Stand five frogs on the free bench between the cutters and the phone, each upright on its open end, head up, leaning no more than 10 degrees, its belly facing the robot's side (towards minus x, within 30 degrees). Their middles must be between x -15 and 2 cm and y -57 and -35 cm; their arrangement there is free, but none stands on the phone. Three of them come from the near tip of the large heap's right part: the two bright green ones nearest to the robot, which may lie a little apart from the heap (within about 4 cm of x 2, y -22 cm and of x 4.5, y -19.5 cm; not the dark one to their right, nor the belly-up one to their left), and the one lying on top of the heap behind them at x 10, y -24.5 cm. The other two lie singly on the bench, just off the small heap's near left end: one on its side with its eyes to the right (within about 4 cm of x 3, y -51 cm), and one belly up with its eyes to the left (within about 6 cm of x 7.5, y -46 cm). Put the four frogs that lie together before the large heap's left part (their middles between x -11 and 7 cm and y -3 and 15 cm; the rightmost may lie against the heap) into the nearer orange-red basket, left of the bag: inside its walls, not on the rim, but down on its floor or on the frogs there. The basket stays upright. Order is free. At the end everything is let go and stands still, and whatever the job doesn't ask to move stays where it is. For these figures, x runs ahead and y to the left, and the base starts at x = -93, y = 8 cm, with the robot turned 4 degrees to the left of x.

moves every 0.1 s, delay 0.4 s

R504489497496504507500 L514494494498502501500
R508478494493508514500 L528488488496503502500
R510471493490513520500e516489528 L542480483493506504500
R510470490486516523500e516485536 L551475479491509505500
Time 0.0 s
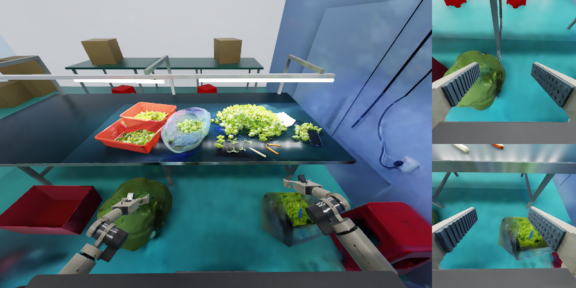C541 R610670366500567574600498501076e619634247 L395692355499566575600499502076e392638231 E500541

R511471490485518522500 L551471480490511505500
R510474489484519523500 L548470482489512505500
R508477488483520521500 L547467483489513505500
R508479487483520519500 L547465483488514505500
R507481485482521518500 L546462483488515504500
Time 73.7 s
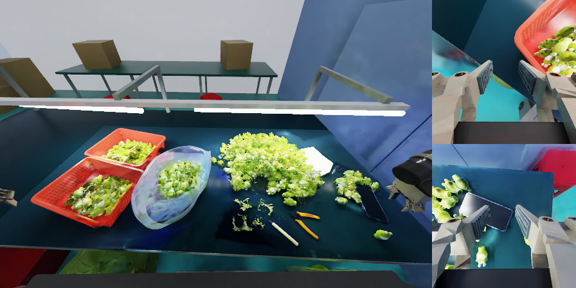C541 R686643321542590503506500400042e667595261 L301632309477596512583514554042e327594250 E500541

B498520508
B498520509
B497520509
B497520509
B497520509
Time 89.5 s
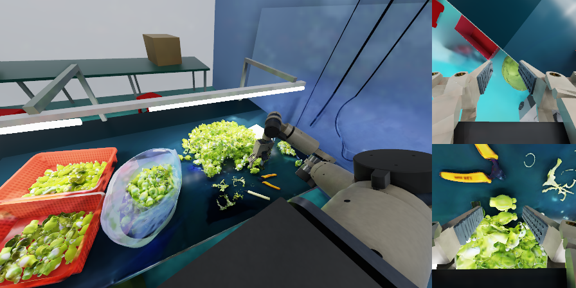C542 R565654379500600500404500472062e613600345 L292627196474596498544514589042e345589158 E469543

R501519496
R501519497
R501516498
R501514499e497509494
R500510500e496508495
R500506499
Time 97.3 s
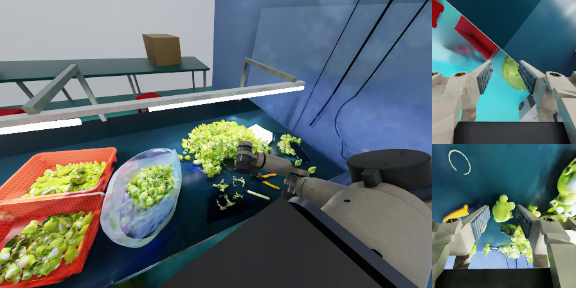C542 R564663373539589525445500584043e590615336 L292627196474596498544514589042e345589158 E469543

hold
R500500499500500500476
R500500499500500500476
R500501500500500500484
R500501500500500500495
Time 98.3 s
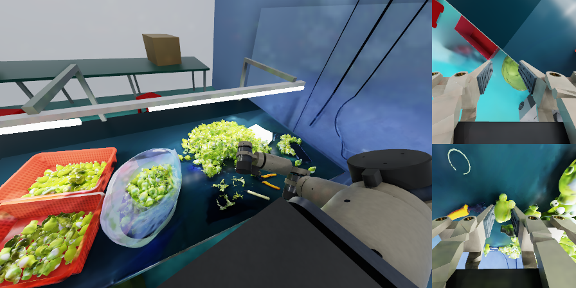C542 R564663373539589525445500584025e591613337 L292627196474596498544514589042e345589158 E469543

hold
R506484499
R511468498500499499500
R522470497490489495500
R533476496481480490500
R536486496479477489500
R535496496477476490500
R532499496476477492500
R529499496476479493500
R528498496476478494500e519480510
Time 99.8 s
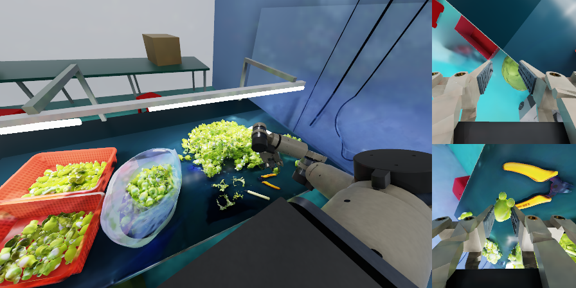C542 R592650368553585498416553514025e606600346 L292627196474596498544514589042e345589158 E469543

R527499496473481501500
R526499496474483502500
R528498496473483503500
R529498496472483505500
R533500495471483506500
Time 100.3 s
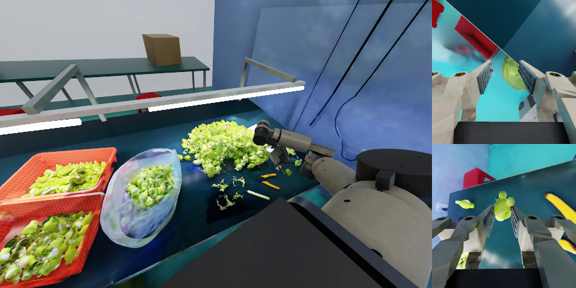C542 R609649366561576477426543447025e612593349 L292627195474596498544514589042e345589158 E469543

R536500495471484507500
R530508496477488506500
R523516496482491505500e496510496
R513518497490495503500e493513496
R503519498497499501500
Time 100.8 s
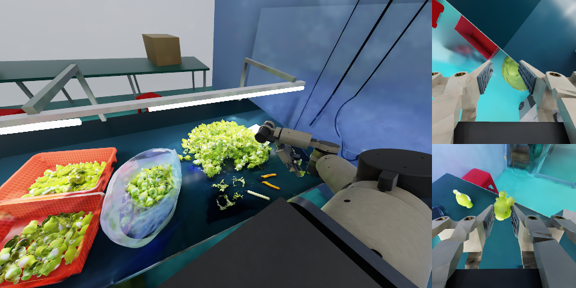C542 R624649364564566460446502416025e614590349 L292627195474596498544514589042e345589158 E469543

R500510500
hold
hold
hold
R500501500
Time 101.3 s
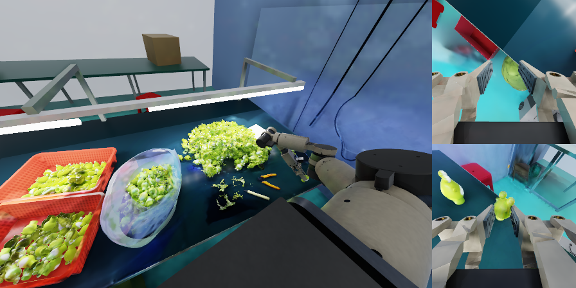C542 R632657363565560454456479412025e613593348 L292627195474596498544514589042e345589158 E468543

R500502500
hold
R500501500
R500502500
hold
R500502500
R500503500501500501500e501506496
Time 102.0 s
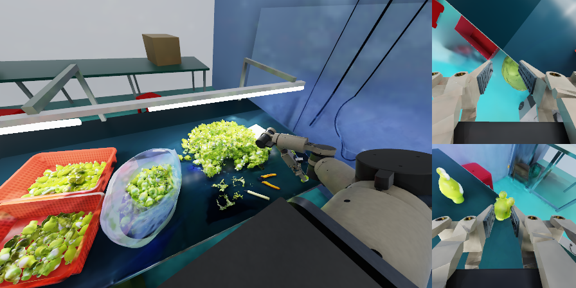C542 R631658363565560454456479412025e612594348 L292627195474596498544514589042e345589158 E468543

Re502506496
R500502499
R500502500
hold
R500502500
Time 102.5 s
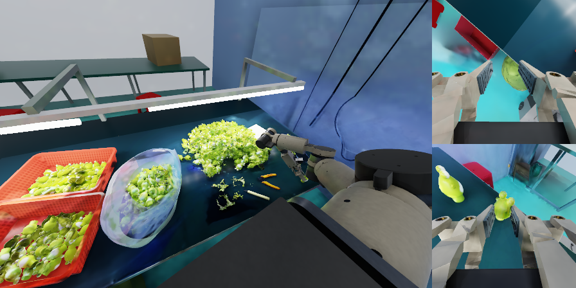C542 R632659363565561454457480412025e612595347 L292627195474596498544514589042e345589158 E468543

R500502500
R500501499
R500502500
R500503500
R500500500
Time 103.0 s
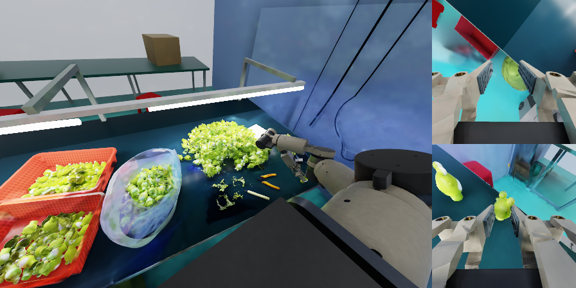C542 R632659363564561454457480412025e612596347 L292627195474596498544514589042e345589158 E468543

R500500500
R500500500
R499499499
hold
hold
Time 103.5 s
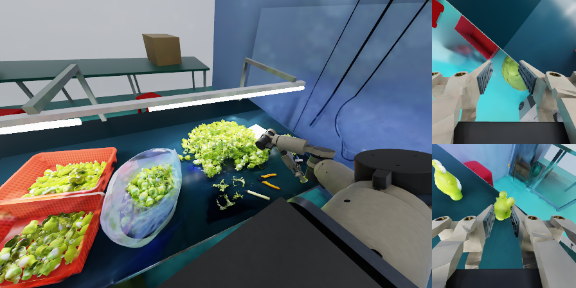C542 R632660363565561454457479412025e612596347 L292627195474596498544514589042e345589158 E468543

R500500500500500500519
R500500500500500500519
R500500500500500500514
hold
hold
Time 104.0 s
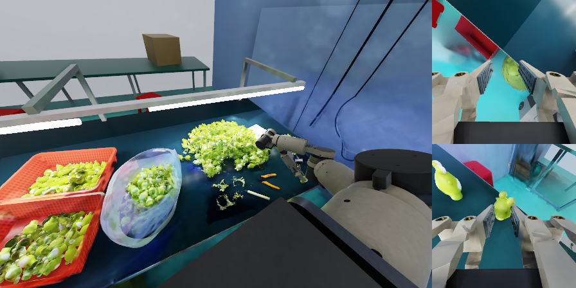C542 R631660363565561454457480412027e612596347 L292627195474596498544514589042e345589158 E468543

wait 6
R491489507500500500495
R482479514500500500495
R465479519501495502500
R453482522501490504500
R451490516502483507500
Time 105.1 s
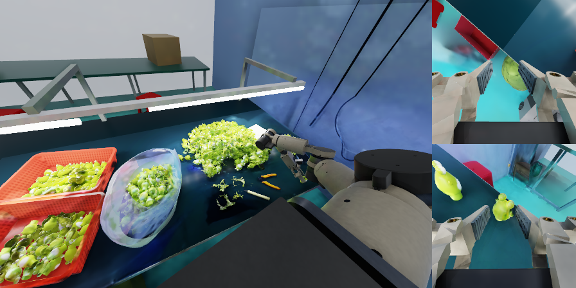C542 R631659363565561454457480412042e611596347 L292627196474596498544514589042e345589158 E468543

R452496509503477509500
R456499506503474509500e494513494
R458500505504473509500e495515493
R460501503505473510500
R463499504507473510500
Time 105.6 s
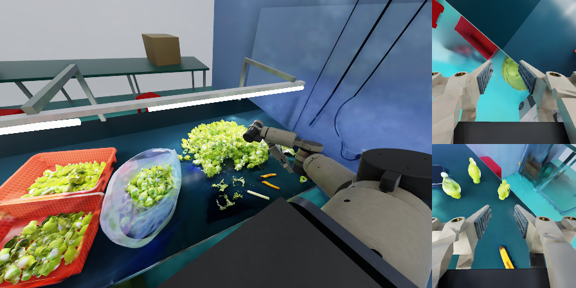C542 R609650372567567469477479405039e600593352 L292627195474596498544514589042e345589158 E468543

R462499505510472509500
R460499505512471509500
R457499504515471509500
R454499505517471509500
R458501504514477506500
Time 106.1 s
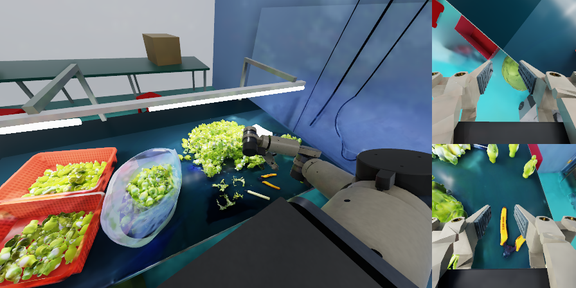C542 R587650375560579511530490405039e600598349 L292627195474596498544514589042e345589158 E469543

R463501502512484503500e490517488
R475504501507491502500e489518487
R486510499501497500500
R494505500
hold
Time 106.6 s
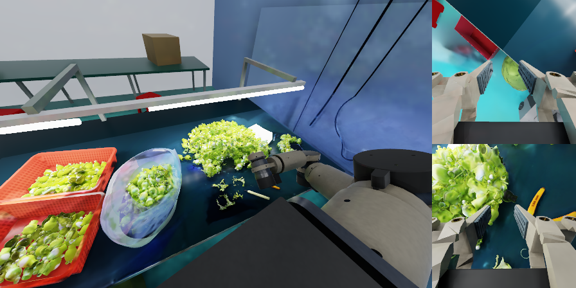C542 R564649378531576557571521432039e600602346 L292627196474596498544514589042e345589158 E469543

hold
hold
R501507507
R503515513
R506516513
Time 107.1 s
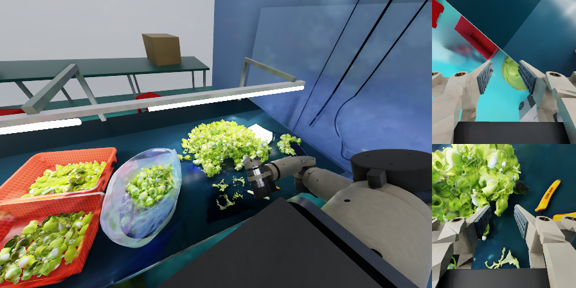C542 R559651378528574561574524437039e597606343 L292627196474596498544514589042e345589158 E469543

R507516513500499500500e513506493
R506513511e511507492
R506512508
R504508506
R503505504
R501502502
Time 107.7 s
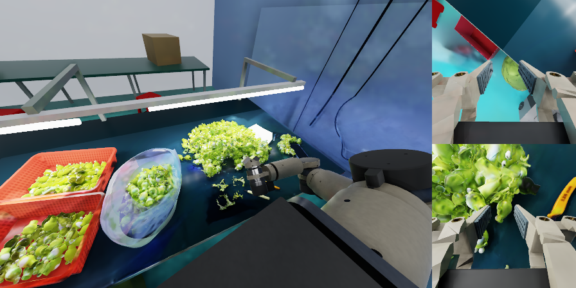C542 R560658384527574561575524438039e601607342 L292627196474596498544514589042e345589158 E469543

hold
hold
hold
R500500500500500500481
R500500500500500500481
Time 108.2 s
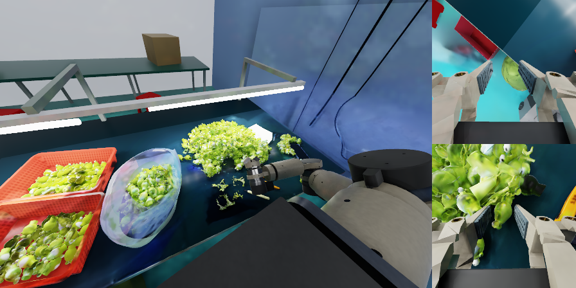C542 R561662386527574561575524438039e604607341 L292627195474596498544514589042e345589158 E469543

R500500500500500500487
R500500500500500500494
R500500500500500500494
R500500500500500500494
R500500500500500500504
hold
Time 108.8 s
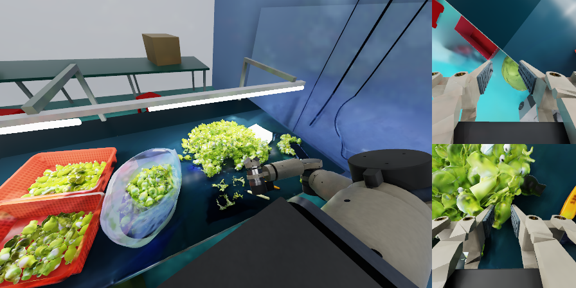C542 R562662386527574561575524438026e603607341 L292627195474596498544514589042e345589158 E469543

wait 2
R503483499501501501500
R505466498501502501500
R507464497502515508500
R509467495504528515500
R512475493504530515500e482513493
R514483492505530514500e484514490
R516491489506531514500
R518493490507531513500
R518496490507531511500
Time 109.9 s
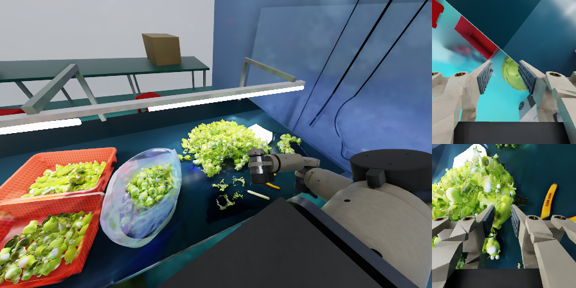C542 R566646384533576556550536421026e600607342 L292627195474596498544514589042e345589158 E469543

R517498490508531510500
R517499490509531510500
R519498492510532509500
R519498493511533507500
R518498492512533506500
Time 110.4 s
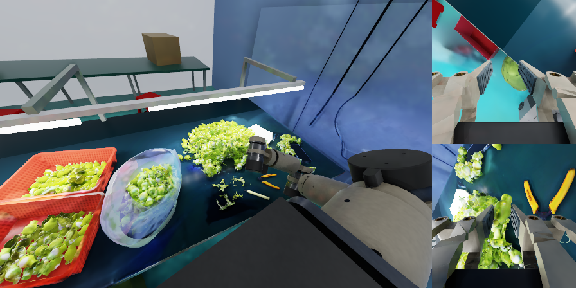C542 R576641379544579542487552415026e594611339 L292627195474596498544514589042e345589158 E469543

R517498492512532505500
R517498493511530504500
R517498492513531503500
R518498491514533503500
R518499491514532502500
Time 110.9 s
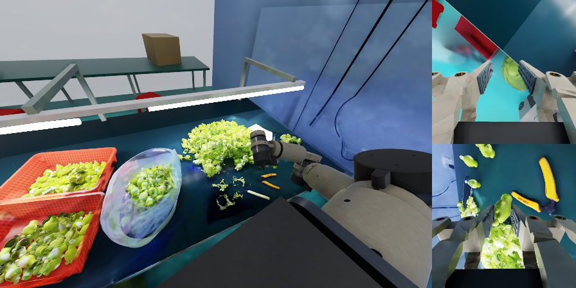C542 R586641373555580526432560458026e601601347 L292627196474596498544514589042e345589158 E469543

R518499491515532500500
R519498491515531499500
R519498492515530498500
R519499491515530497500
R520499490516530496500
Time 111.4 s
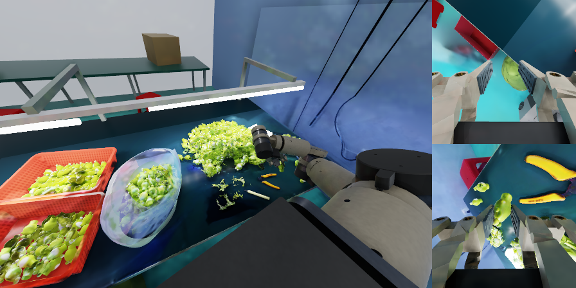C542 R595641369562578512422560515026e605596349 L292627196474596498544514589042e345589158 E469543

R521500489516529495500
R522502489516529495500
R523510488516528493500
R523516488516527492500
R516527491510517495500
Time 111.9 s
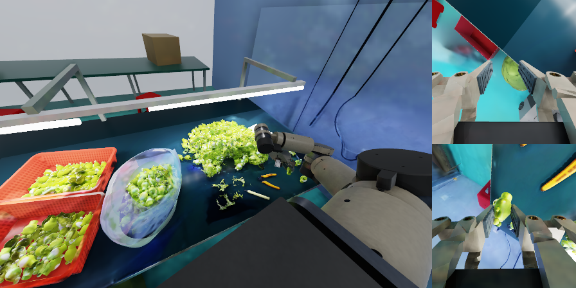C542 R606640363568573495455548576026e611594348 L292627195474596498544514589042e345589158 E469543

R509536495503506498500
R505528497
R502519499
R500510500
R500502499
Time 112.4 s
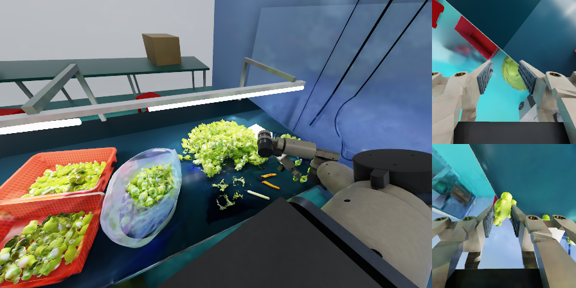C542 R615650358571569484491531595026e616597345 L292627195474596498544514589042e345589158 E469543

hold
hold
hold
R500501500
R500502500501500500500
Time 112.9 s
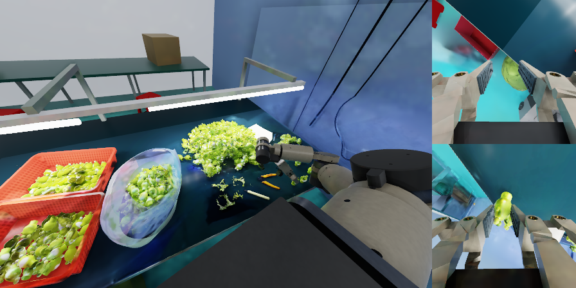C542 R616657358571568484492531595026e616599343 L292627195474596498544514589042e345589158 E469543

hold
R500501500501500500500
R500502501
R500502500501500499500
R500502500
R500502500
R500502500
R500502500
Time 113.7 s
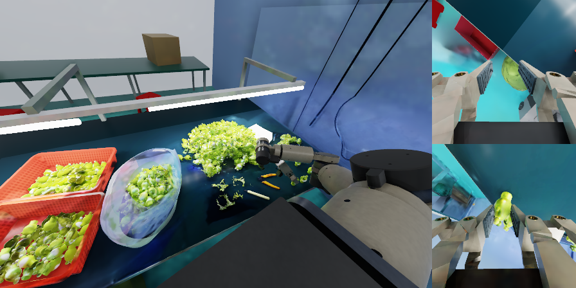C542 R616658358572568485492530595026e616600343 L292627195474596498544514589042e345589158 E469543

R500502500
R500502500
R500500500
hold
hold
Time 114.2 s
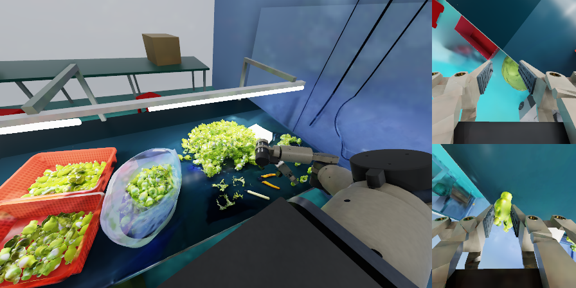C542 R616658358572568485492529595026e616600343 L292627195474596498544514589042e345589158 E469543

R500499500
R500498500
hold
hold
R499500500500500500518
R499500500500500500518
R500499500500500500514
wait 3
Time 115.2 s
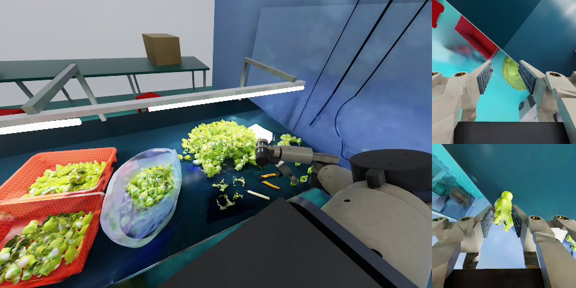C542 R616658358572568485492529595034e616600343 L292627195474596498544514589042e345589158 E469543

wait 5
R492486501500500500495
R484471503500500500495
R480463506494493503500
R480459508488486505500
R478474512484480507500
R477488516481476508500
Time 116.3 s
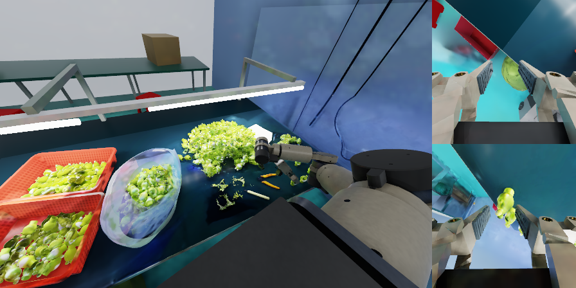C542 R614653358572567485492530595040e614599344 L292627196474596498544514589042e345589158 E469543

R476496514480474508500
R477500513480474508500
R479501512480473507500
R480501512480472506500
R482501512481473506500
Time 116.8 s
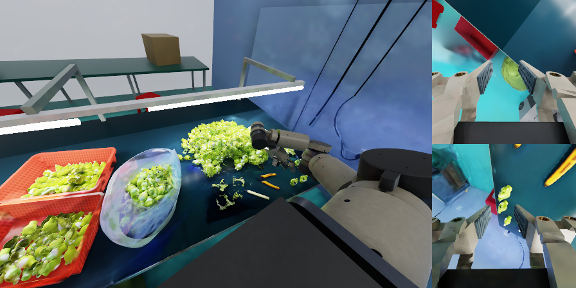C542 R602640363569572489458552574038e607591351 L292627195474596498544514589042e345589158 E469543

R482500511482473506500
R482501511482472505500
R482501511482472505500
R482501510482472504500
R482501510483472504500
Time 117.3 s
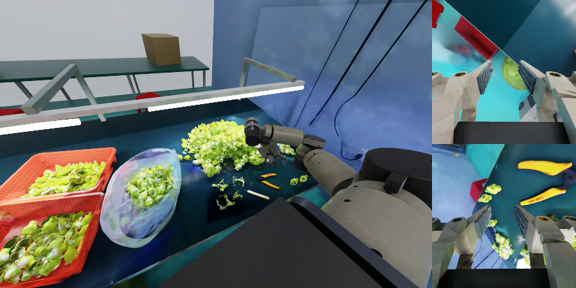C542 R592641370563577495425563519038e600587354 L292627195474596498544514589042e345589158 E469543

R481501511483470504500
R480501511482468504500
R481501511484470503500
R482502511486472502500
R480502511485471502500
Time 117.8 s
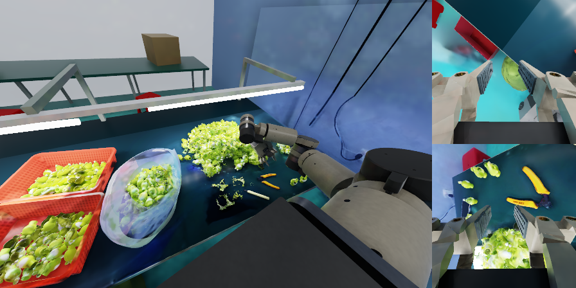C542 R582641376558582501428552455038e594589354 L292627195474596498544514589042e345589158 E469543

R479501512485470502500
R477502515486470501500
R476503517486469500500
R480504516489475500500
R484505516492481501500
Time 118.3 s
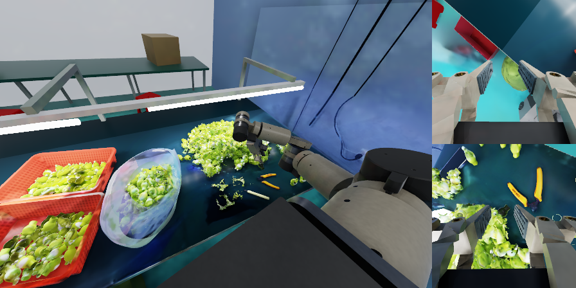C542 R571642382551586507467528410038e587590353 L292627195474596498544514589042e345589158 E468543

R490505514496490500500
R494505512499498500500
R496503506
hold
hold
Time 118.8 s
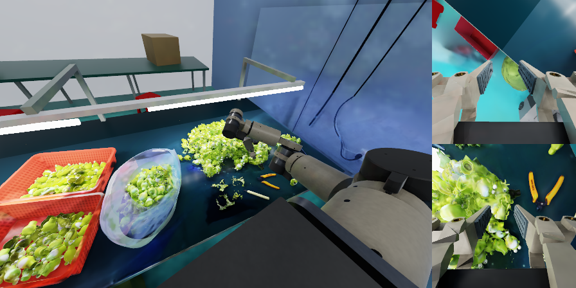C542 R561644391546588512511508401038e578591352 L292627195474596498544514589042e345589158 E468543

hold
R502507504
R504514507
R507516505
R509516503
R508514502e501512493
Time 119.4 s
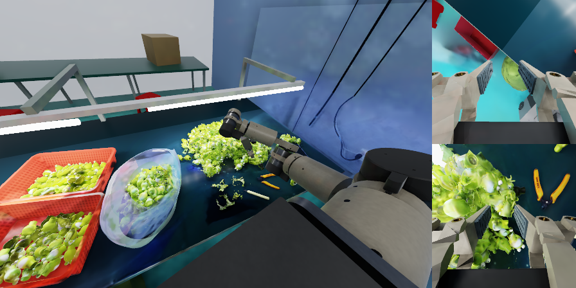C542 R560646394546588512512507401038e575592351 L292627195474596498544514589042e345589158 E468543

R506512502e499512493
R503509500
R503505500
R502503500
hold
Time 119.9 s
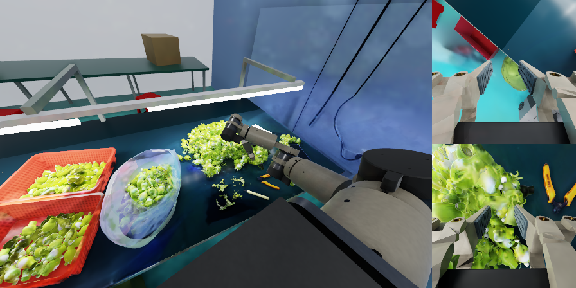C542 R563653396546588512512508401038e577596349 L292627195474596498544514589042e345589158 E468543

hold
hold
hold
R501501500
R501502500
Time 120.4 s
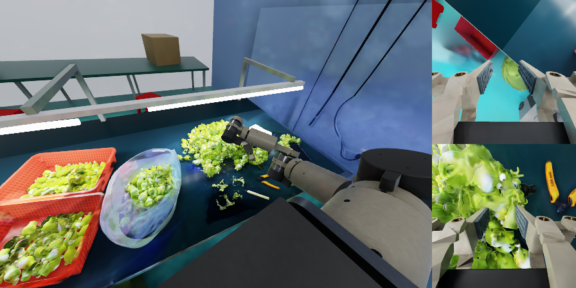C542 R564656396546588512512507401038e577598348 L292627195474596498544514589042e345589158 E468543

R501502501
R501502501
R501502500e496506496
R501502500e496507495
R500503499
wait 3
